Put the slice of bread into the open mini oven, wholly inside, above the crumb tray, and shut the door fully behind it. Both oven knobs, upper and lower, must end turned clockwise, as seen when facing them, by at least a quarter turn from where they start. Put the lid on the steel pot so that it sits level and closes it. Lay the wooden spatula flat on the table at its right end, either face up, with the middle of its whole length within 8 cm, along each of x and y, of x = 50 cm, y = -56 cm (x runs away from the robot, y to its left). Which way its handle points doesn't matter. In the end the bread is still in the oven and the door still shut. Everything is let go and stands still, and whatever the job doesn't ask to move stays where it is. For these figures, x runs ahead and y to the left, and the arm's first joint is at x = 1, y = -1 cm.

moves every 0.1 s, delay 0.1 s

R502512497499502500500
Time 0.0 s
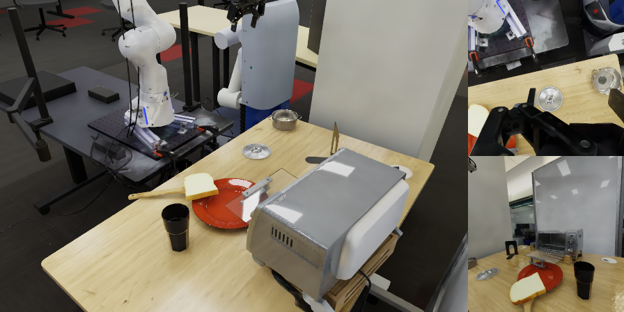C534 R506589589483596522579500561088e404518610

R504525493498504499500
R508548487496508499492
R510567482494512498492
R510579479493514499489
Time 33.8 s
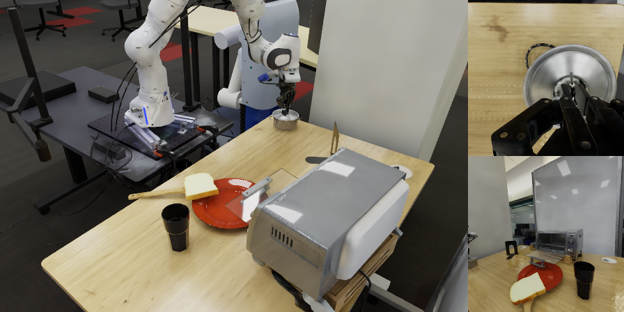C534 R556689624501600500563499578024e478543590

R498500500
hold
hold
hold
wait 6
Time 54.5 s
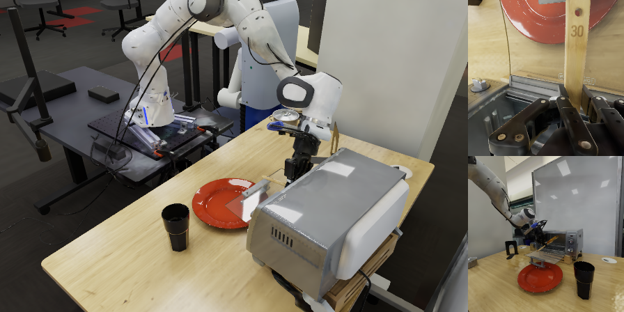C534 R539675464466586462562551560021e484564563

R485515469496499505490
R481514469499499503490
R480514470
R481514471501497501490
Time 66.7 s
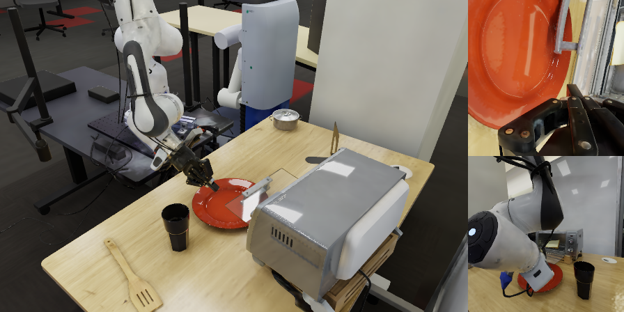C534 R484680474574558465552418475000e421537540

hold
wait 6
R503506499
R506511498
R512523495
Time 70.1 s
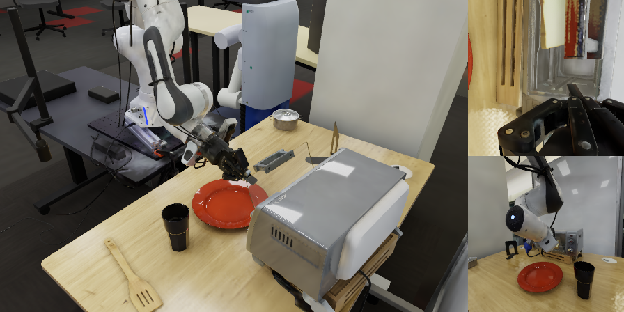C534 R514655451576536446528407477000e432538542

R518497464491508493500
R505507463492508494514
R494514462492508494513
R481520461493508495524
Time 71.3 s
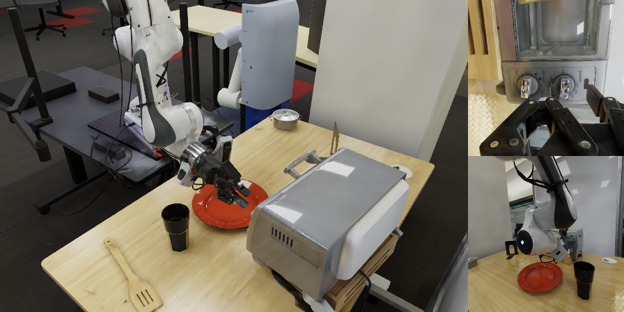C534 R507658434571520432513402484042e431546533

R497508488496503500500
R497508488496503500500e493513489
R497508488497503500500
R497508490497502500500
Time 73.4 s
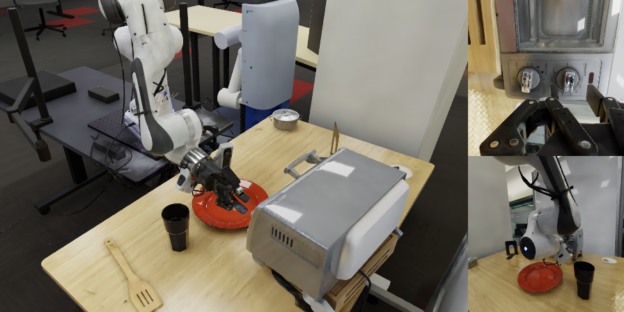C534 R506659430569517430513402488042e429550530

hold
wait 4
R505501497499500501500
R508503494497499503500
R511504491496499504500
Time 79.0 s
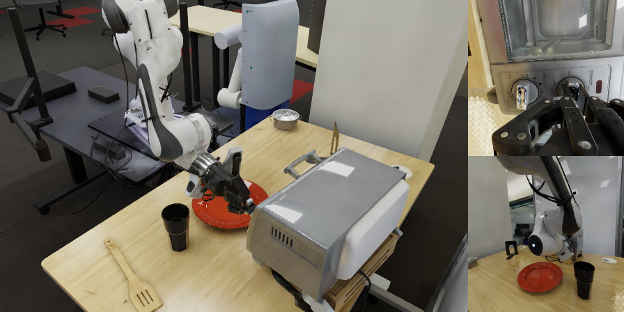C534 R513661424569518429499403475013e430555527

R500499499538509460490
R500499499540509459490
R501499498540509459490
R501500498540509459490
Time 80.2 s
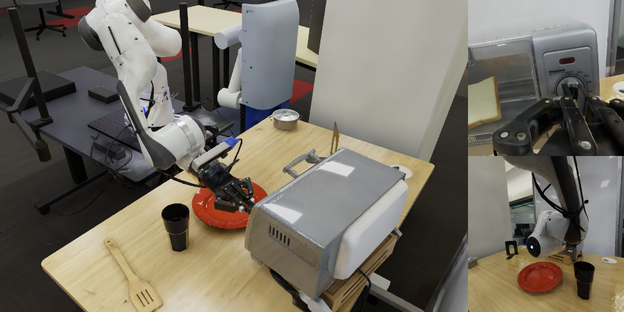C534 R512660425568517429427520435013e412562522

R503500495508500493490
R504500495504500497490
R504500495503499498490
R504500495
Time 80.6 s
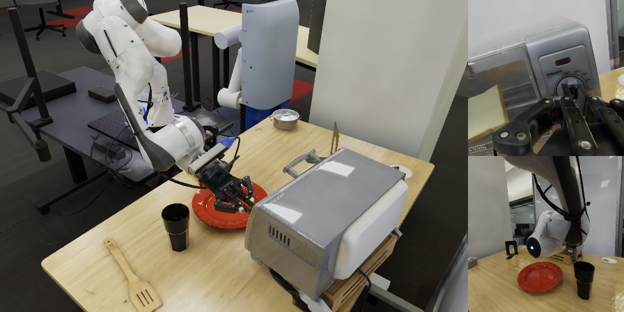C534 R512660425569517429428527437013e410563521

R504500495
R504500495
R504500495
R503500495
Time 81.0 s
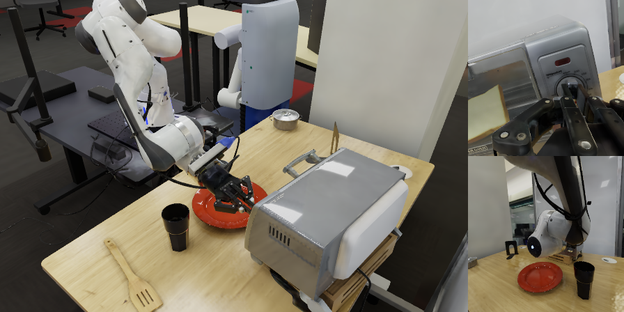C534 R512660425569518430428529437013e410564521

R503500495500500500528
R503500495500500500528
R503500495499500500528
R502502497500500500518
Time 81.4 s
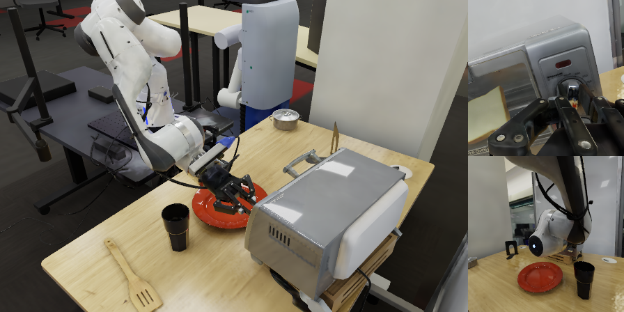C534 R513660425570518431429529436032e409565521

R500503498500501500509
R499503500
R499503501
R498501501
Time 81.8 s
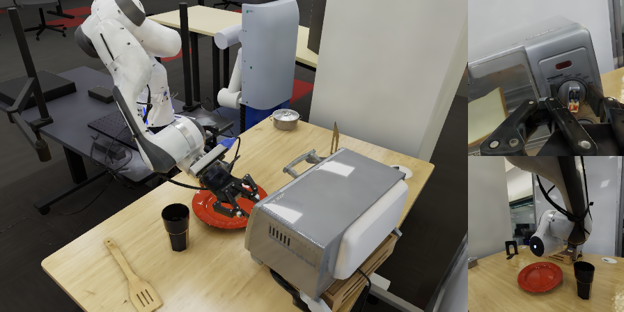C534 R513660424570517430429530436042e409566520

hold
hold
hold
hold
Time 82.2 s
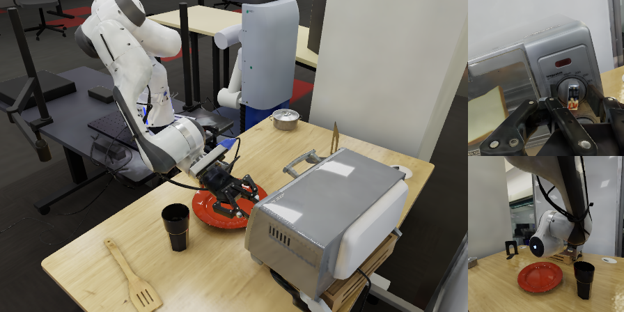C534 R513661424570518430429530436042e409566520

R495497504
R490495509
R487495513497500503500
R483494517495499504500
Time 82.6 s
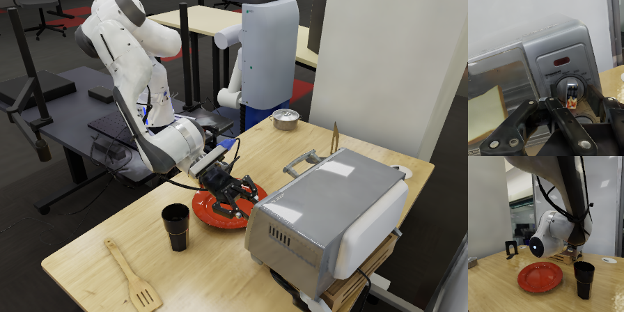C534 R512661424569518430429530437042e409565521

R484499517483497516500
R485504516471495526500
R489509515462493535500
R494513514457492539500
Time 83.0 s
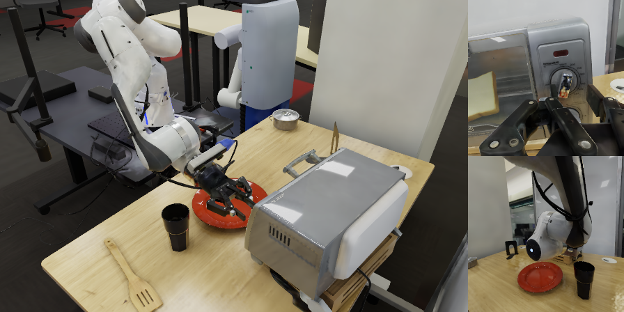C534 R508664426568517429428500431042e411563522

R497513513455492542500
R497513512453492543500e533492503
R496514512453492544500e532494503
R495514512453491544500
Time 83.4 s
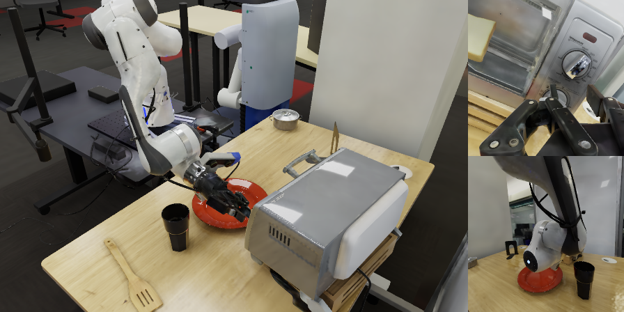C534 R507669428568513428446441439042e419562522

R495515512454491544500
R494516512454492543500
R497515510463494534500
R500515507473496525500
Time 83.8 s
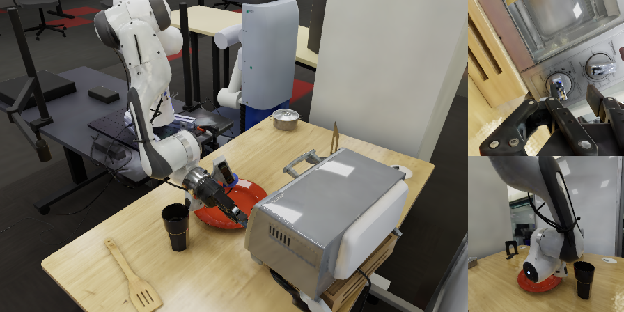C534 R506673429570509429484405472042e427563522

R504513504484498515500
R506513501491499508500
R506511498495500504500
R506511496497500502500
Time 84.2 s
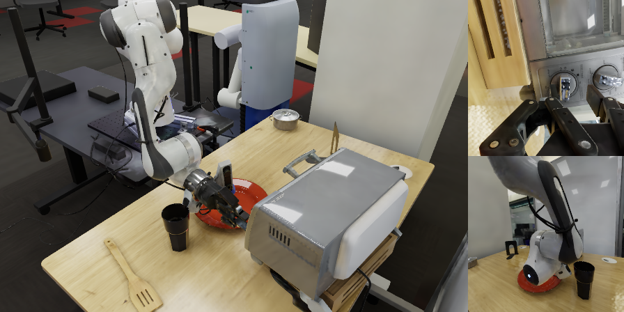C534 R508674429570509429496401484042e430564522

R505511496e494515493
R505512497e493514493
R505512497
R505512497
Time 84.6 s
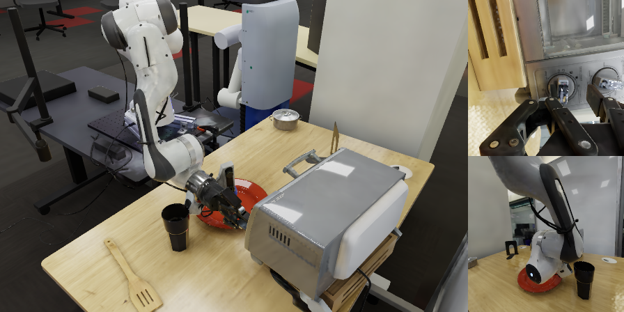C534 R509673427570507429496401486042e431565522

R505511497
R505511497
R504512499
R503512500
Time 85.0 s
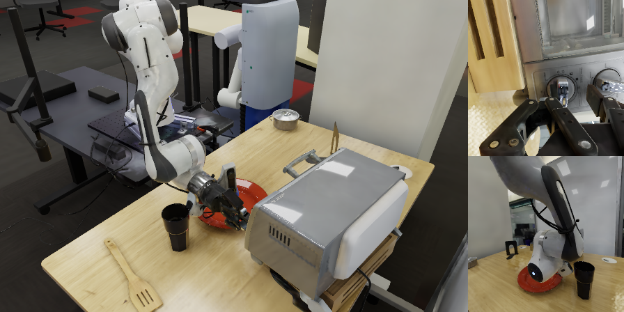C534 R510673425570507429496401486042e431566521

R503512501
R502512502
R502510502
R500507501
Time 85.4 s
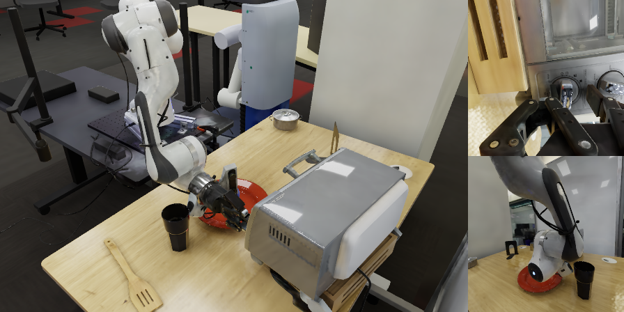C534 R511675426570508429497401485042e430567521

R499504500
R498502500
hold
R500498501
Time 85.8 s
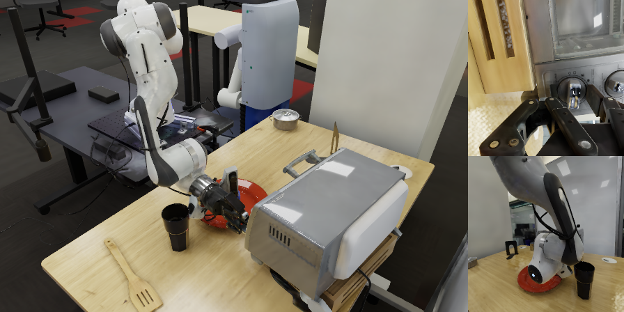C534 R511676425569508428497401485042e429569520

R501498502
R501498502
R501498502500499500460
R500498502500499500460
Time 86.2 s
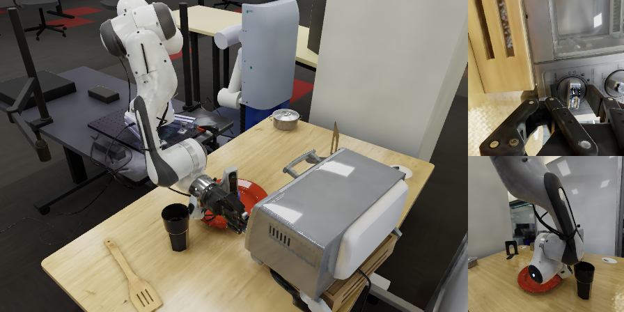C534 R511676425570508429497401486038e429569520

R500498501500499500462
R500498501500500500465
R500498501500500500465
R500498501500500500465
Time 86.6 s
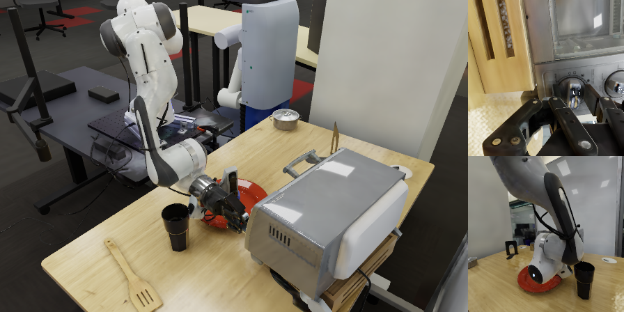C534 R511676425570508429497401486035e429569520

R500499501
R500498501
R500499501
R500499501
R500499501
R500499501
R500499501
R500499501
R500499501
R500499501
R500499501
R500499501
R500499501501500499490e500498501
R500499501502500498490e500498501
R499499501505500495490e500498501
R499499501508500492490e500498501
R499499501511501489490e500498501
R499499501513501487490e500498501
R499499501515501484490e500498501
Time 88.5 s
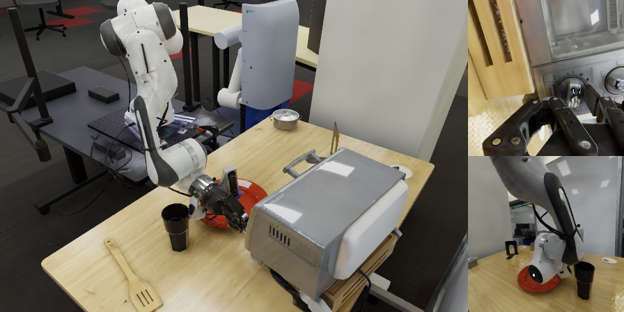C534 R511676425570508429488403477035e429569520

R499499501518502482490e500498501
R499499501520502480490e500498501
R499499501521502478490e499499500
R499499501523502476490e499499500
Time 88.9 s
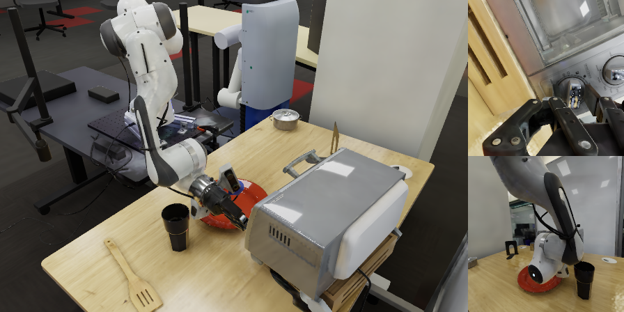C534 R511676425570509429470413461035e429569520

R499499501524503475490e499499500
R499499501525503474490e499499500
R499499500526503473490e499499500
R499499500527503472490e499499500
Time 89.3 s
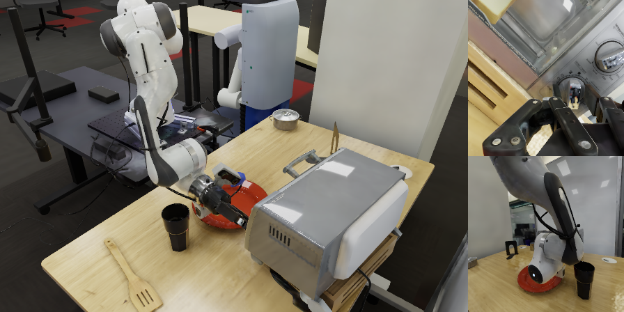C534 R511676425570509429450435443035e429569520

R499498500527503472490e499499500
R499498500527503471490e499499500
R499498500527503472490e499500500
R499498500526503472490e499500500
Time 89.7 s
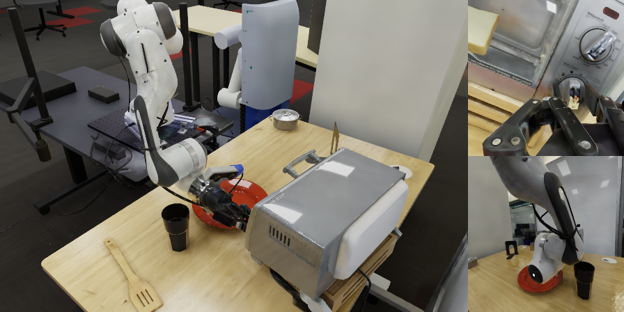C534 R511676425570509429434468432035e429569520

R499498500526503472490e499500500
R499498500525503473490e498500500
R499498500524503474490e498500500
R499498500522502476490e498500500
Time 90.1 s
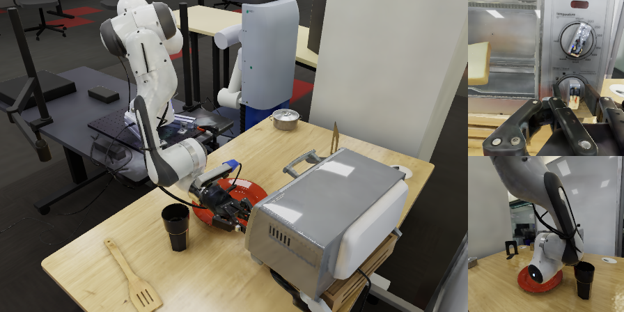C534 R511676425570509429428503430035e429569520

R499498500521502477490e498500500
R499498500519502479490e498501500
R499498500517502481490e498501499
R499498500515502483490e498501499
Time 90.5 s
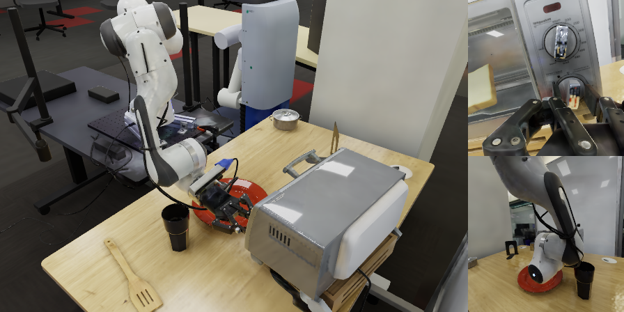C534 R511676425570510429430531435035e429569520

R499498499513501485490e498501499
R499498499510501488490e498501499
R499498499507501491490e498501499
R499498499504500494490e498501499
